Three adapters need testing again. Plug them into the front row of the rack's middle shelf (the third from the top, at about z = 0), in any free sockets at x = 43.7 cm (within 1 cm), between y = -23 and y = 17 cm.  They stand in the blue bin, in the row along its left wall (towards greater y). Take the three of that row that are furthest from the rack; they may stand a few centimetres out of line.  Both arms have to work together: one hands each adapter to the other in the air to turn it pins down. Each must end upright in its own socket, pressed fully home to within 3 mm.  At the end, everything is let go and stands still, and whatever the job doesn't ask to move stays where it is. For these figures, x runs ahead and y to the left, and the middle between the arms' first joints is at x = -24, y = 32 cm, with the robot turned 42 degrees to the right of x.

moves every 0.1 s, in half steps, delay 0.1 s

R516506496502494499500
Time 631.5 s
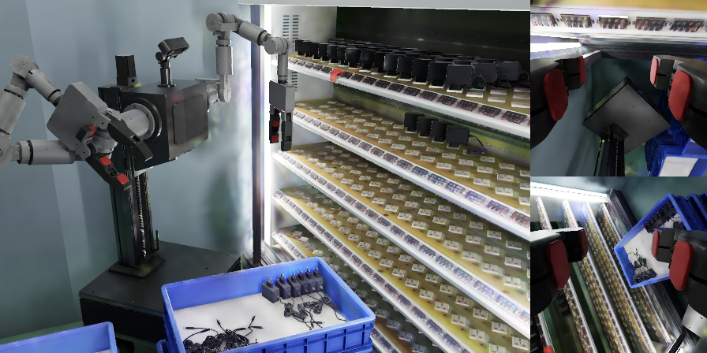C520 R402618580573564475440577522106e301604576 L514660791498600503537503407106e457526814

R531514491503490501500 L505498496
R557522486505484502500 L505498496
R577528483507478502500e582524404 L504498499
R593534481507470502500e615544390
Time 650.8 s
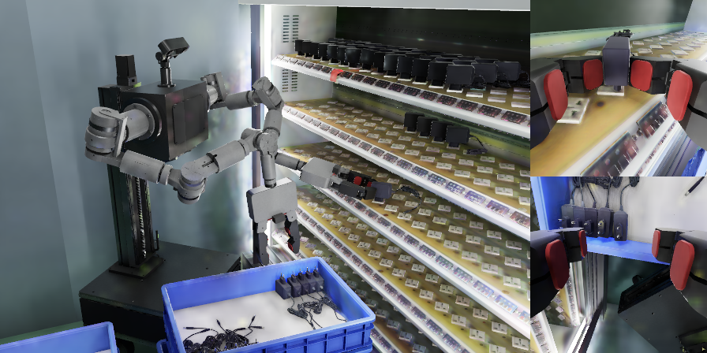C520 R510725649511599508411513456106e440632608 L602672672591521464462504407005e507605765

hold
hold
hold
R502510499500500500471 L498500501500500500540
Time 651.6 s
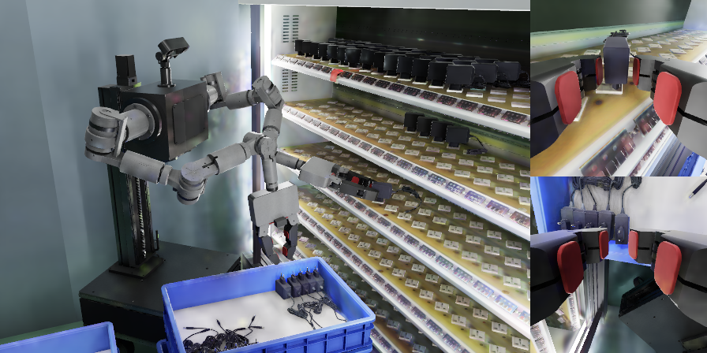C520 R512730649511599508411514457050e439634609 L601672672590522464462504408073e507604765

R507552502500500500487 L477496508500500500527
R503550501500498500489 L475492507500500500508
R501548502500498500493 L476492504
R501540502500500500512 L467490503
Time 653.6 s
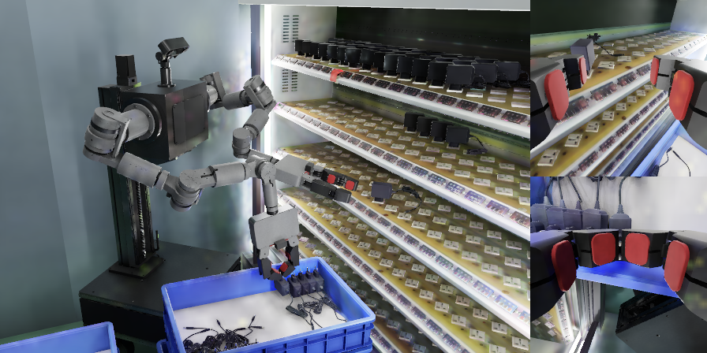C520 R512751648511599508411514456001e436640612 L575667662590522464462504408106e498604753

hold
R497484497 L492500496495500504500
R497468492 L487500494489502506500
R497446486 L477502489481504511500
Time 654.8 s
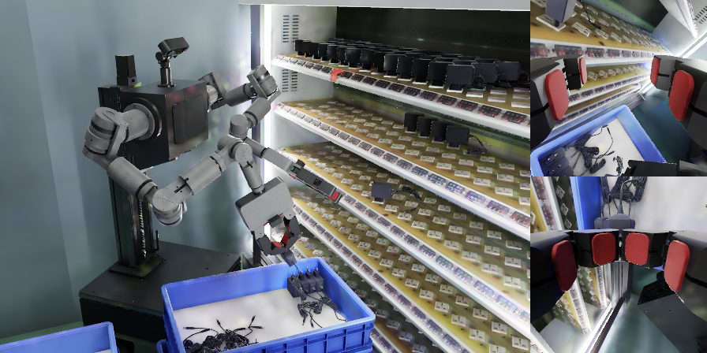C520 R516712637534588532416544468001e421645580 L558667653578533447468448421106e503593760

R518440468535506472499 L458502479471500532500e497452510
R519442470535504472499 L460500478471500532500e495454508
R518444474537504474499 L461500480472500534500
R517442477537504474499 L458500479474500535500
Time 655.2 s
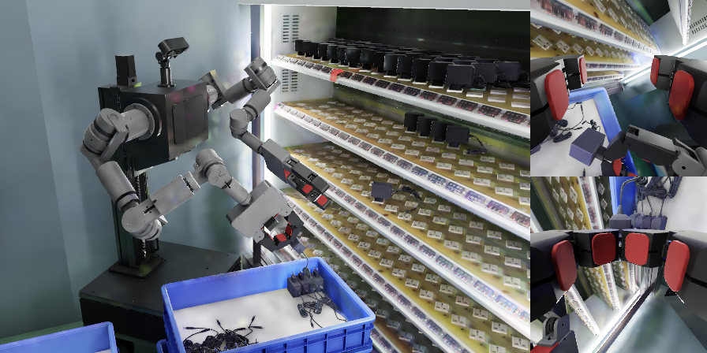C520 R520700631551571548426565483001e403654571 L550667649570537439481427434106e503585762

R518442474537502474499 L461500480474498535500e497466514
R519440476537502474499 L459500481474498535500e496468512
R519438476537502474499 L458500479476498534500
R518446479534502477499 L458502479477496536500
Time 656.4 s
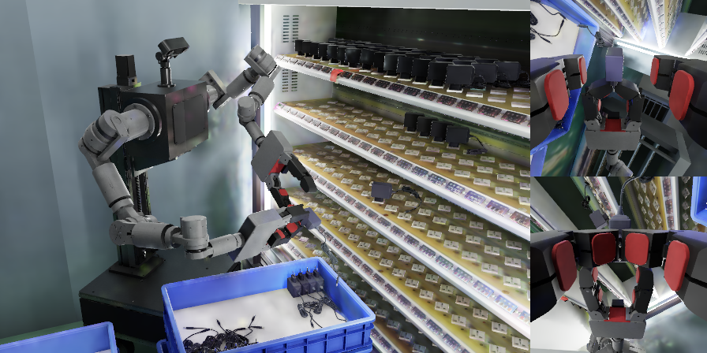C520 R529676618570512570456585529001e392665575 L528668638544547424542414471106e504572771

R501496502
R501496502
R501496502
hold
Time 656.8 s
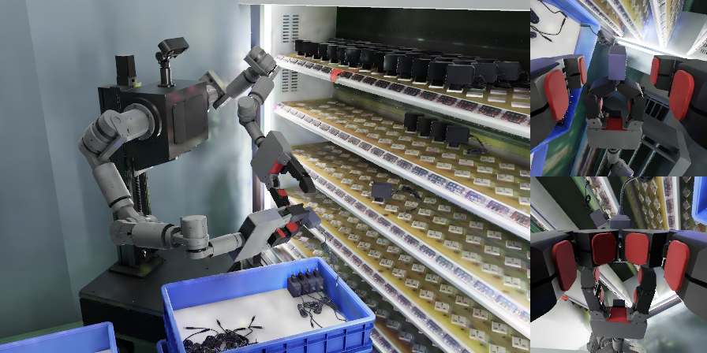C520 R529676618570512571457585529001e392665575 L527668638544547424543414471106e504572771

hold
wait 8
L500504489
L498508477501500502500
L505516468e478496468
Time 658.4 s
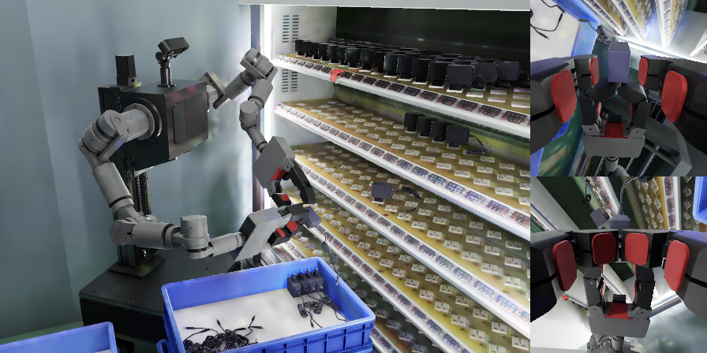C520 R529675618570511571457585529001e393665575 L530672630543548424544415471066e500574765

L502506493500500500460
L501504496501500502471
L502500499500500500492
L501502497
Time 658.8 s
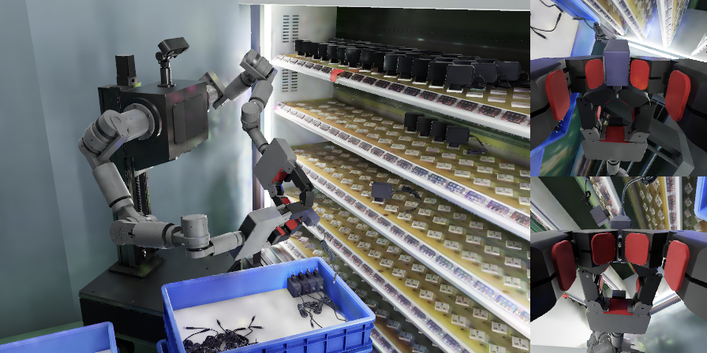C520 R529674620569511571457586529001e393665575 L531673629543548424543415471012e500575763

L503504497
L502504495
L502504495
R500498500500500500540 L501504497
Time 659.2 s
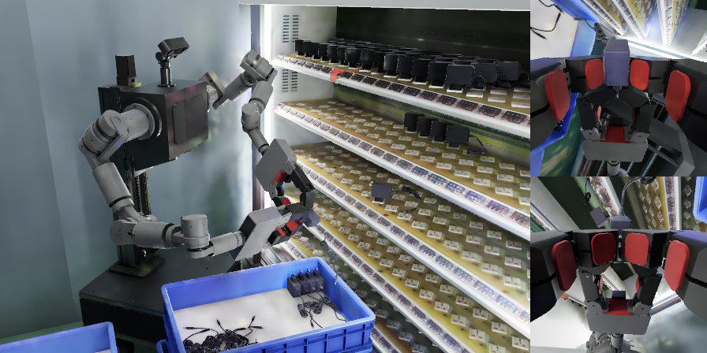C520 R529675619570511571457586528001e393664575 L531673628543548424543415471012e500575763

R497498499500500500540 L501502497
R494500496500500500540
R491498493500500500540
R484496485500500500540
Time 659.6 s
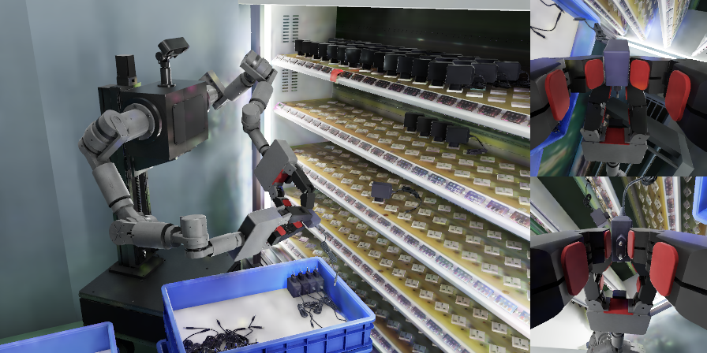C520 R529675618570511571457586529062e392664574 L531674628543548424544415471011e500576763

R477496479500500500529
R471496474500500500520
R471496472
R477496477
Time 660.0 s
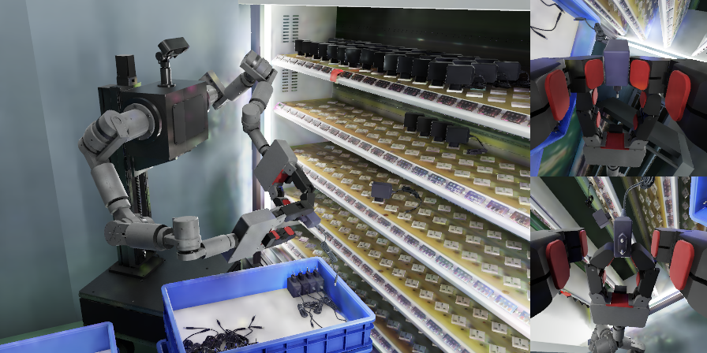C520 R524674613570511570457586529106e389664572 L531674628543548424544415471011e500576763

R480496482
R488498491
hold
hold
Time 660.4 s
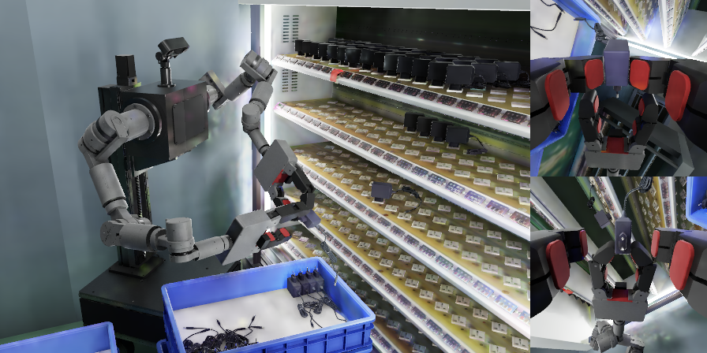C520 R521673609570511570457586529106e387663571 L531674628543548424544415471011e499576763

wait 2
L505498507504500494497
L510494516506502487497
L517488528511502477497
L524482536514502469497
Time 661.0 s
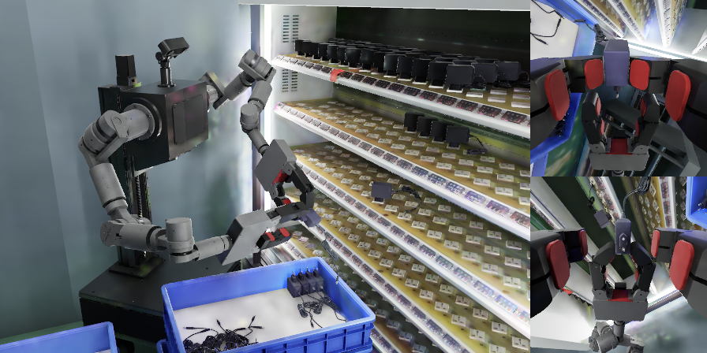C520 R521673609570511570457586529106e387663571 L532673630546548425538413467010e498574762

L529478545518504462497
L533476550523506458497e479478490
L536474551525504457497e482482492
L534476552525502459497
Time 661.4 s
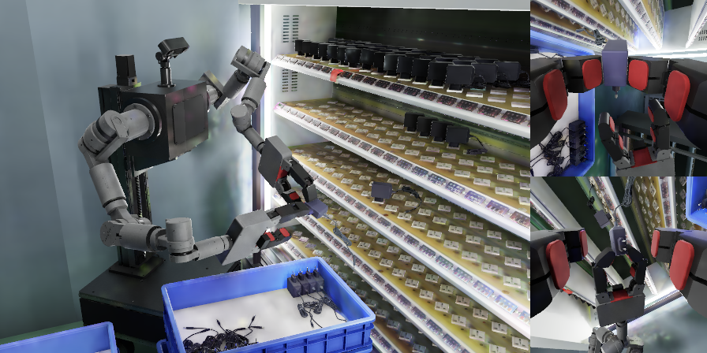C520 R521673609570511570457586529106e387664571 L539670640557544431511412453009e493568759

R501510508493500505500 L531476550528502460497
R501520515488502509500 L532476552528502460497e504506501
R499536526481502513500 L534476553531502461497e510512503
R500550534476502517500 L534478552531500463497
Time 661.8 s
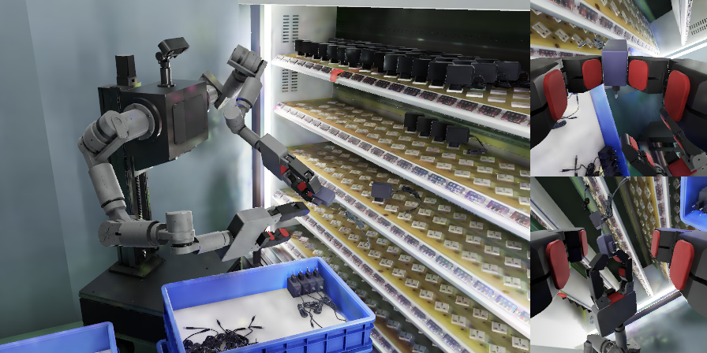C520 R521676612570519569454585524106e385664571 L546665651568539438484426435009e490567757

R500558540470502522500 L534478552532500465497
R499564545465502526500 L532476552534500464497e510516498
R500566547465502528500 L534476552534498464497e515524499
R500566547465502526500 L534480553533496467497
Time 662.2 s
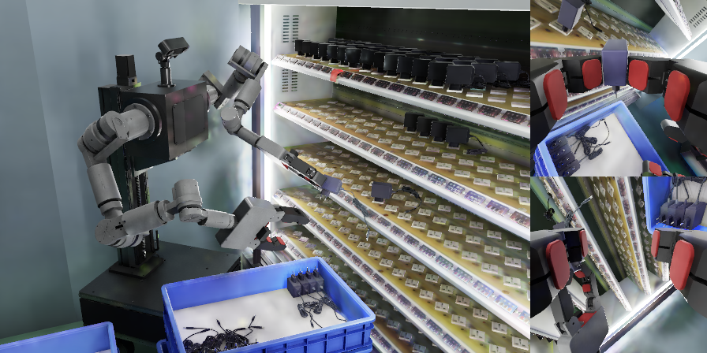C520 R520689622564546561438578506106e386662569 L553659662578533447466451420009e491569756

R501564544465500526500 L537480555535496468497
R500564547465500528500 L539480554538498469497
R502562546465500526500 L549484559538496471497
R503562548465498526500 L559486562538494471497e517520506
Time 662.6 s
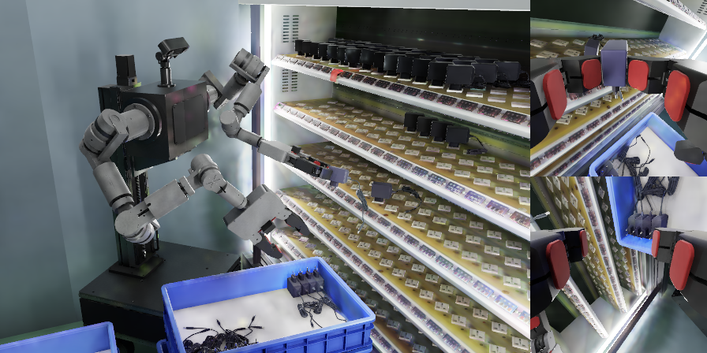C520 R519704632552572546423563488106e402655572 L562655674586526457460484410007e493573756

R503560550465498528500 L578504557527496481497e532524524
R501560551465498528500 L597520550514498491497
R502552546470498524500 L593526538505498496497
R502546540476498522500 L582530527
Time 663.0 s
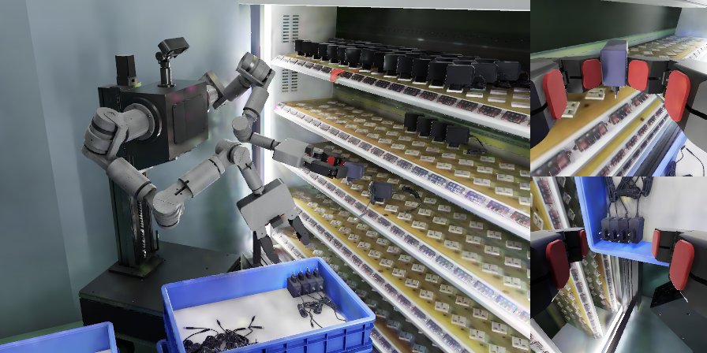C520 R519716642537589528414544475106e423647584 L577656685590522463461504408007e497576760

R502536533481500518500 L564526519e545540547
R500528530483500513500 L550522514e545542547
R501518521488498509500 L536514510
R500510513494498507500 L521510505
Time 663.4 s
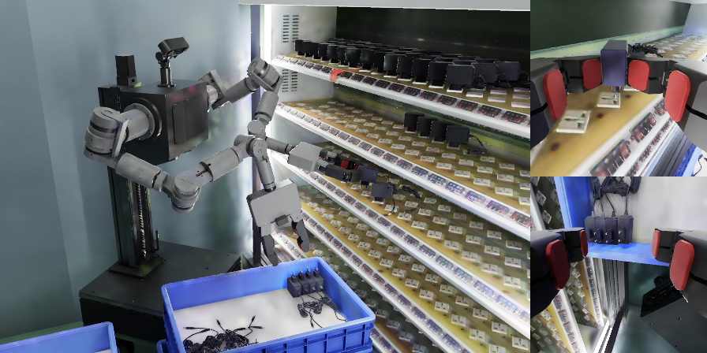C520 R519725650523596513409526468106e436638602 L592662689590522463461505408007e506583769

R500504506e504500522 L509504501
Re497508510 Le509510512
Le508510510
hold
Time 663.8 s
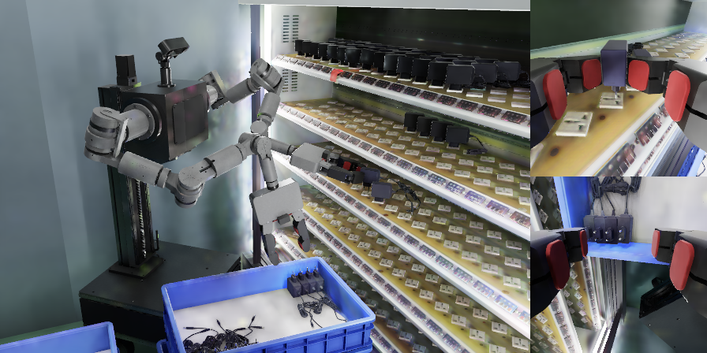C520 R520725651522597511409524467106e438636606 L594663690590522463461505408007e507585771

hold
hold
hold
L502504499499498498497
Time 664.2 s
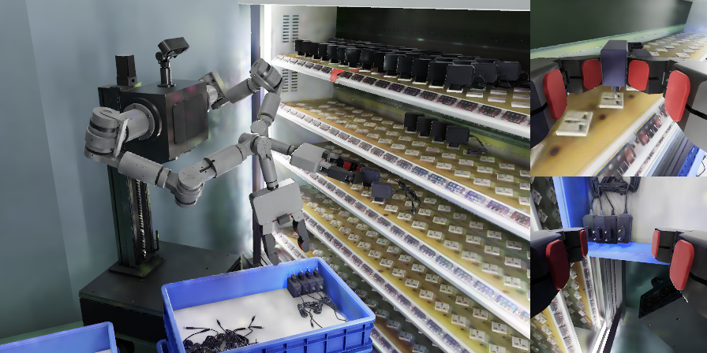C520 R520726651522597511409524467106e438636606 L594663690590522463461505408007e508585771

L502510499499498496497
L501512497499498496497
L501510496499496496497e508540499
L501508497e511536507
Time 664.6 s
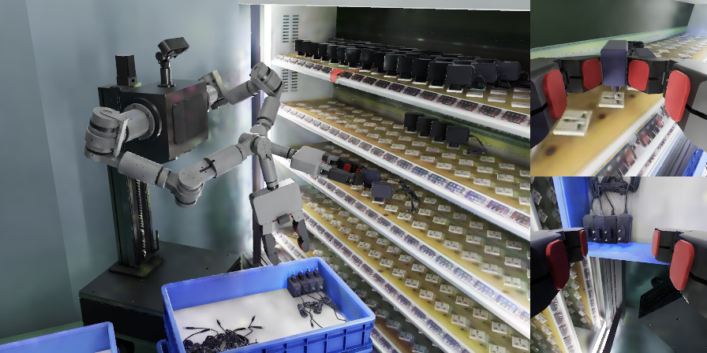C520 R520726651522597511409524467106e438636606 L594664689592520465463505407007e508589769

L500506500
hold
hold
hold
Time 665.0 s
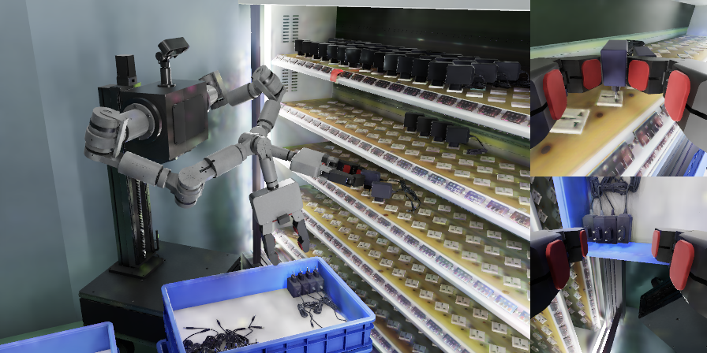C520 R520726651522597511409524467106e438636606 L594665689592519465464505407007e509593770

hold
L503502501
L503504501
L500506500
L500508500
L500510500e507522508
L500512500e508524510
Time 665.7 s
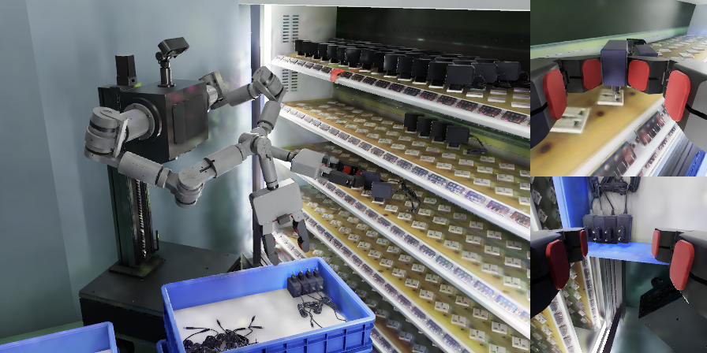C520 R520726651522597511409524467106e438636606 L595667689592519465464505407007e509594770

L500514500
L500514500
L500516500
L500518500
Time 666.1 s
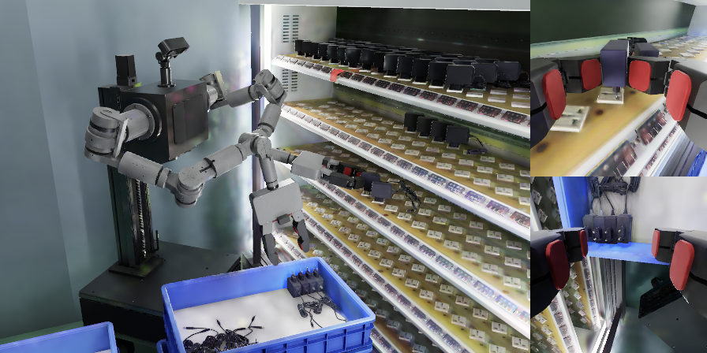C520 R520726651522597511409524467106e438636606 L595668689592518465464505407003e510598771

L498518501
L498516501e505524507
L500514500e505524509
L500514500
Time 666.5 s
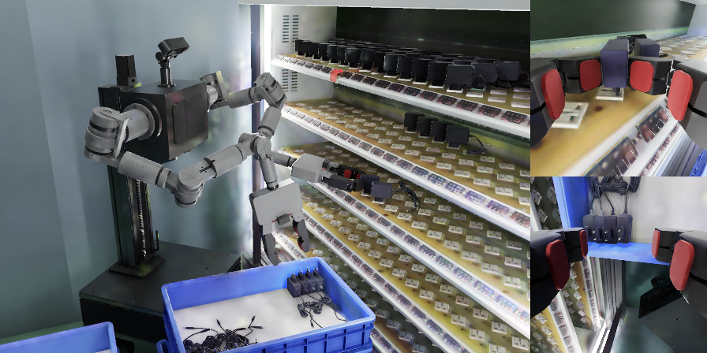C520 R520726651522597511409524467106e438636606 L595671689592517465464505407003e510601771

L498510501
L498504501
L498502501
L498498501
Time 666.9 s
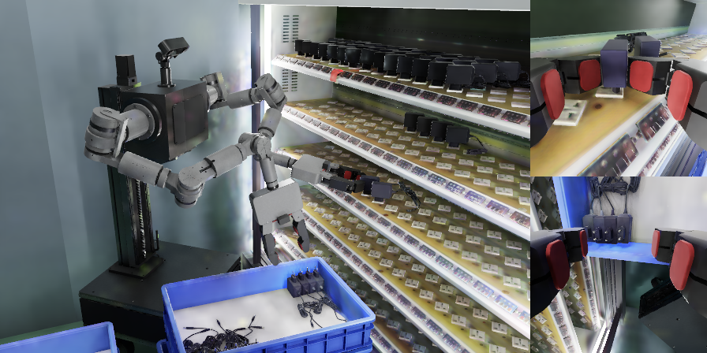C520 R520726651522597511409524467106e438636606 L595671689592517465464505407003e510603771

L499494503
L500492500
L500494500
hold
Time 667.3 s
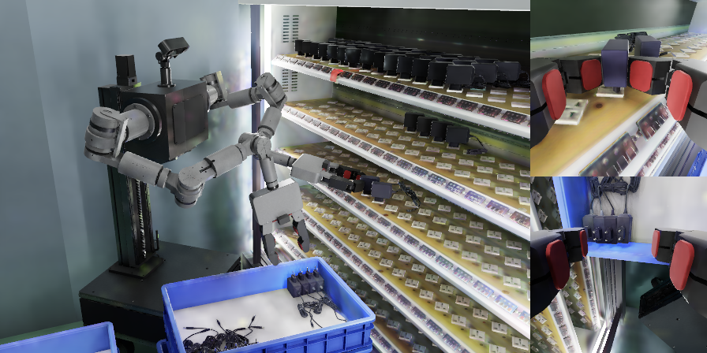C520 R520726651522597511409524467106e438636606 L595671689592518465464505407003e510601772

hold
hold
R505510502500500500471 L500500500500500500540
R508518505500500500471 L500500500500500500540
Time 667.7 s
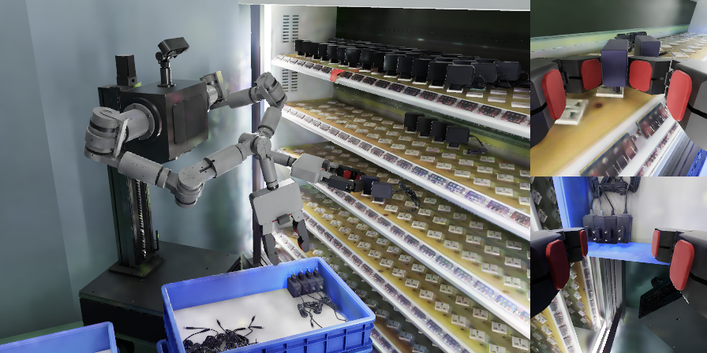C520 R520726651522597511409524467106e438636606 L595671689592519465464505407003e510601772

R510530509500500500478 L494500502500500500540
R512542510500500500484 L491500503500500500540
R510548509500500500496 L485496505500500500540
R507550508500500500488 L479494508500500500528
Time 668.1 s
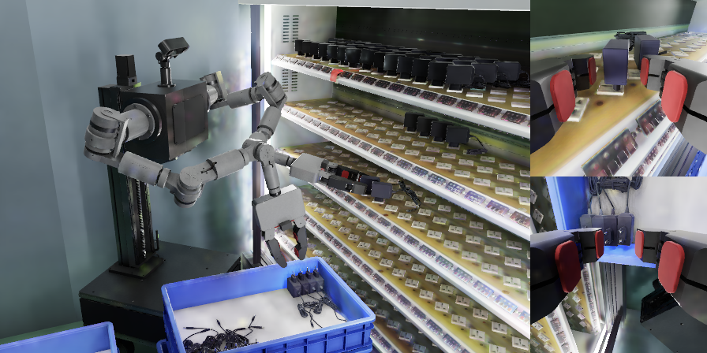C520 R522733652521597511408524468053e438637610 L593671690592519465464505407090e510601772

R504550505500500500494 L477494506500500500508
R501548504500500500491 L476494504
R501540502500500500509 L467492503
R500532500500500500509 L458492502
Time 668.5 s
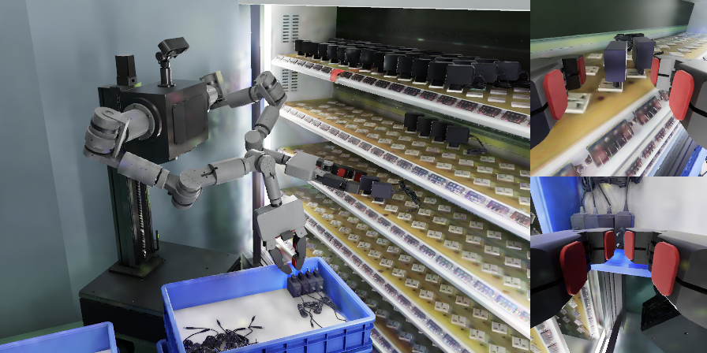C520 R523744653521597511408524468032e436640613 L588669691592518465464505407106e510600771

R500526500 L458492496
R501524502 L459492492
R501520502 L460492485
R500516500500500500507e499498492 L464494477
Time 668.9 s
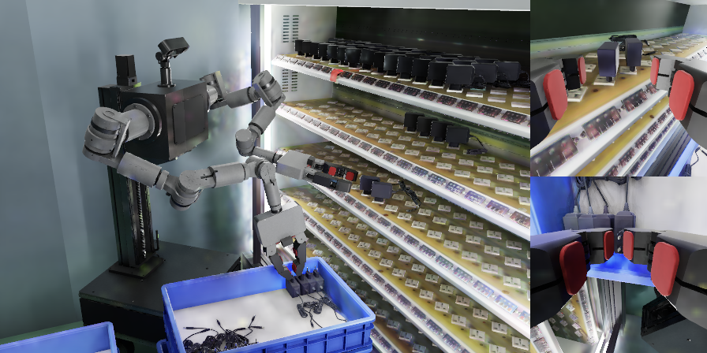C520 R523749653521597511408524468026e436642614 L579668690592518465464505407106e508600767

R500510500500500500474e502496489 L466496472
R500504500500500500469 L467496469
L473498472
L478498474
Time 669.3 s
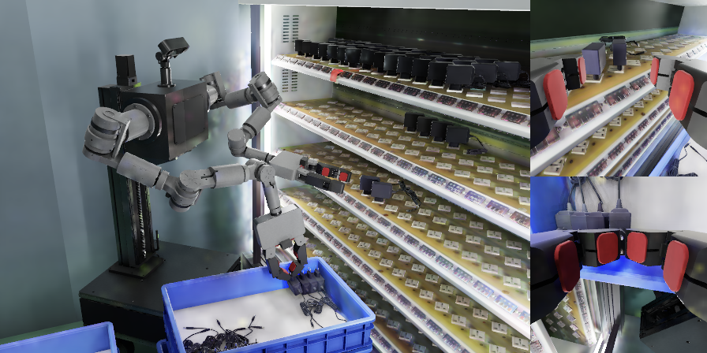C520 R522752653521597511408523467001e436641614 L572666684592518465464505407106e504601761

R495500498 L482498481
R490500497 L486500484
R487500494 L491500488
R487500494 L495500493
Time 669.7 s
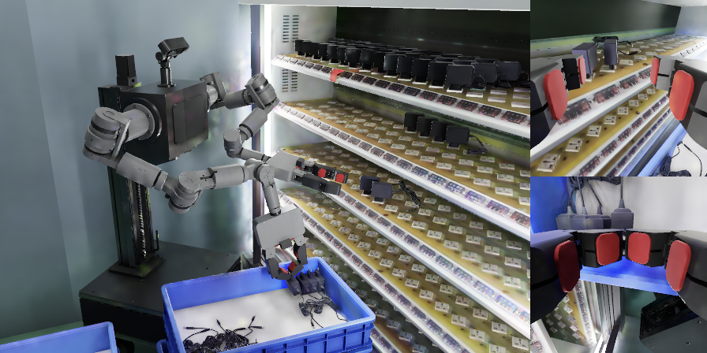C520 R522751652521597510409524467001e435642613 L569666679592518465464505407106e502602757

R492502496
hold
hold
hold
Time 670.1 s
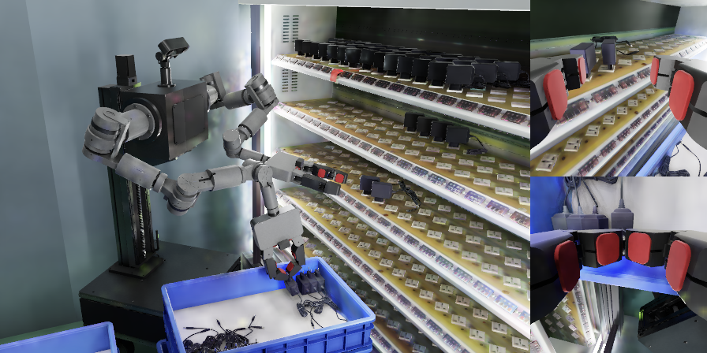C520 R520751652521597510408523467001e434643610 L568666679592518465464505407106e501602757

R496484495 L493500494495500504500
R495466491 L487500488488502509500
R490442484 L479502478478504515500
R489424481 L473502472471504519500
R492406471508500493499 L466500466467506525500
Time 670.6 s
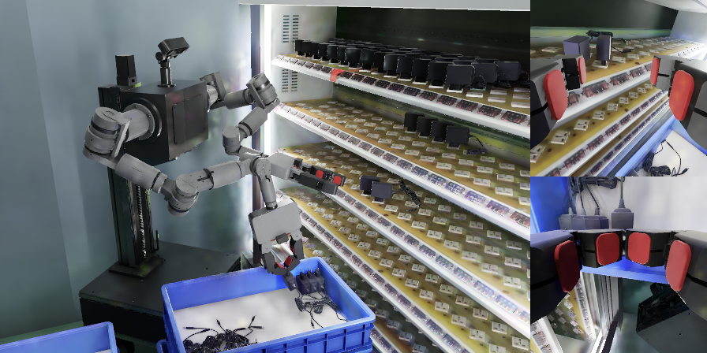C520 R518742650521597511408523467001e433643605 L565666676590522462463491408106e502602758

R495396463516500486499 L463502462463506528500
R504400452525502476499 L462502461462504531500
R510404452532502471499 L462502461463504533500
R512414451534502471499e400550413 L462500461465504532500
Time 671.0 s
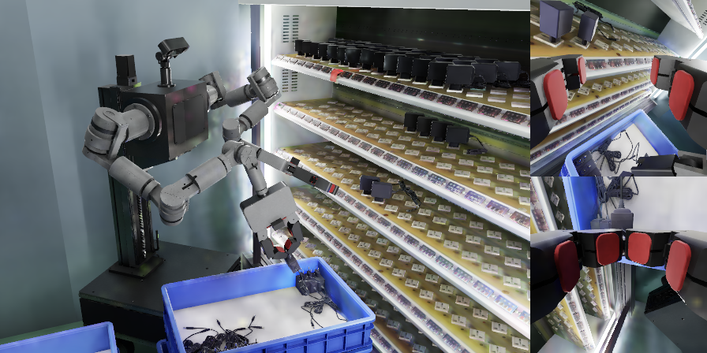C520 R519720643534591525413541472001e424645586 L557667667583528451465458416106e503595761

R514420457536502470499e394550432 L460500461466504534500
R514428457536502470499 L460500461468502535500
R515432458536502470499 L462500461469502537500
R515434460538500471499 L462500461469502537500
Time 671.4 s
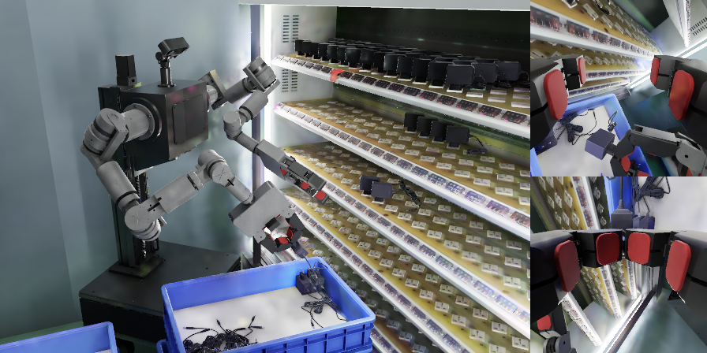C520 R522703633553571546425565487001e403655572 L548667659573535441479430431106e502584762

R516432462538500471499 L462500461469500539500
R519430463538500471499 L462502461472498540500
R516432462538500471499 L460502459472498540500
R514436469535498474499 L460502459475498541500
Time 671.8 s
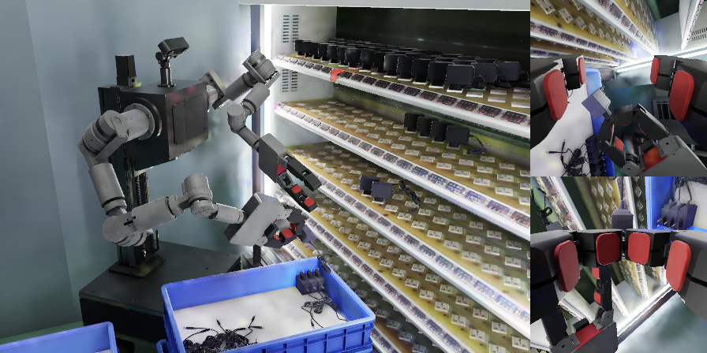C520 R526688625566542563442581507001e389661569 L539668650562542433503414449106e503577766

R514444476532498478499 L462502461475498541500
R512454481525498482499 L466500466478498538500
R507462485519498487499 L469500469483498534500e500484511
R505476490512500491499 L476500475487498528500e492478503
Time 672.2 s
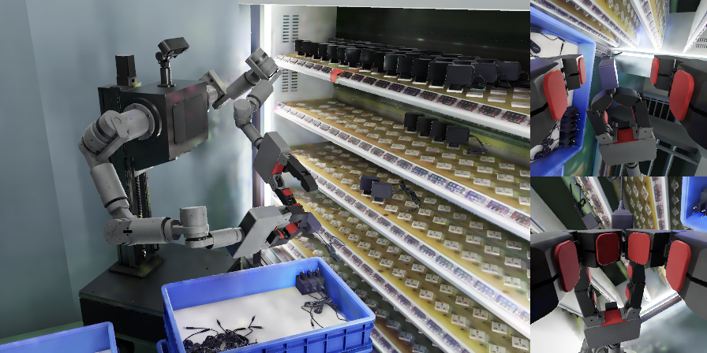C520 R529678619570518570454585524001e390663572 L531668642550546426530411465106e505575770

R502486495509500495499 L480500480490498521500
R502494499 L487502488494498513500
L493502492497500510500
L497500497e485478493
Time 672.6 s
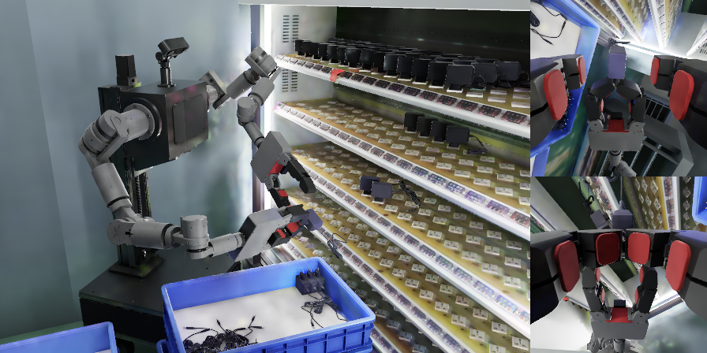C520 R529676618570512570457585529001e391664573 L528668639544548424542414471106e504573771

Le483478487
hold
hold
hold
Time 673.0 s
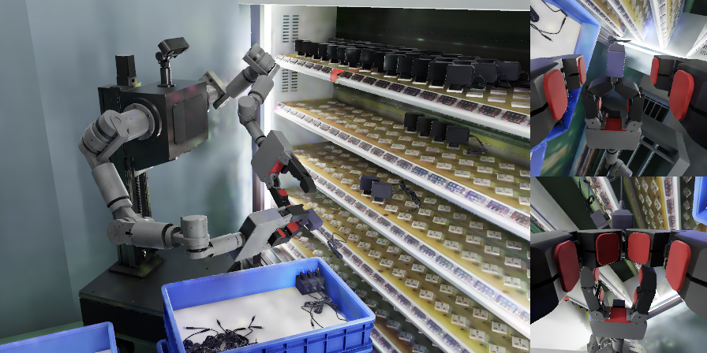C520 R529676618570512570457585529001e391663573 L528668638544548424544415472106e503571771

hold
hold
L502506489
L504514477501504497500
L511524466
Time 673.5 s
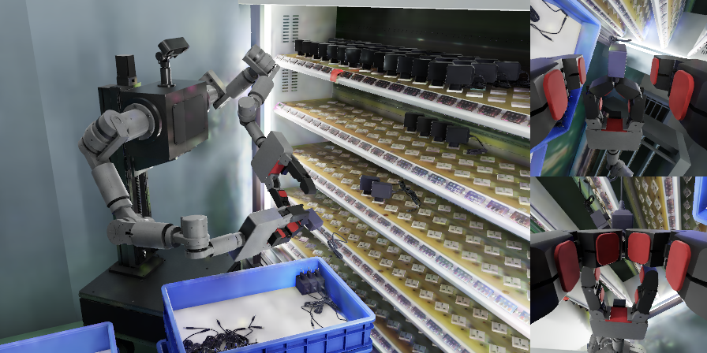C520 R529676618570512570457585529001e391663573 L528669637543548424543415471106e502572769

L515528460502502499500e483512466
L512524468502502499460e483508470
L510516475500502500460
L505510485500500500460
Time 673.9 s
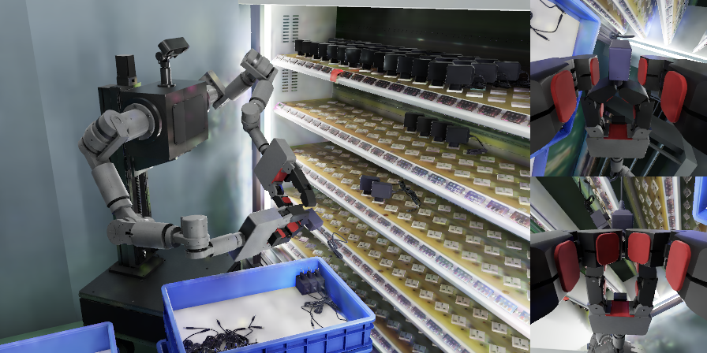C520 R529676618570512570457585529001e391663573 L531674629542548423542415469063e500574764

L504506492500500500460
L503504497500500500470
L499502498500500500492
L501502497
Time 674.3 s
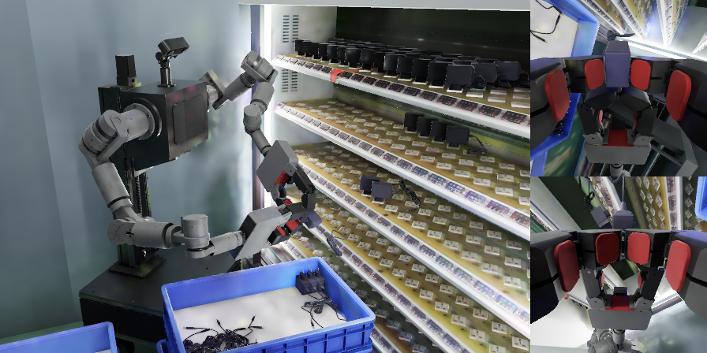C520 R529674619569511571457585529001e392664573 L532675628543548423541414469010e500576763

L502502495
L502504495
L501504496
R498500501500500500540 L501504497
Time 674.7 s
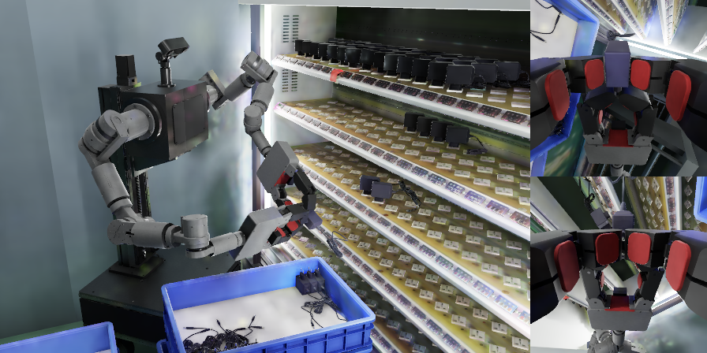C520 R529675619570511571457585529001e392664573 L533675627543548423541414469010e500577763

R497498499500500500540 L501502497e508512504
R493498494500500500540 Le508512505
R491500493500500500540
R484498485500500500540
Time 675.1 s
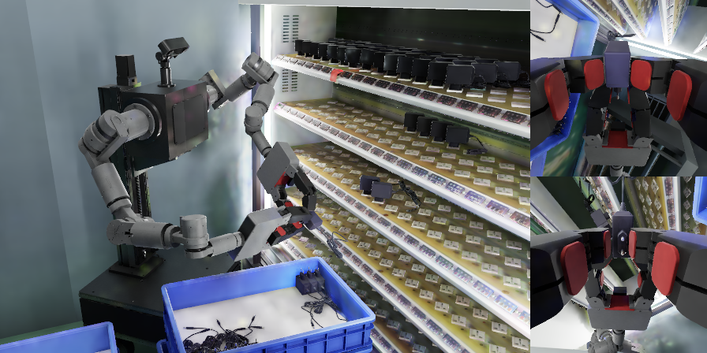C520 R529675617570511570457586529063e391663573 L533676627543548423541414469007e501578763

R477496479500500500529
R473496474500500500519
R471496472
R475496477
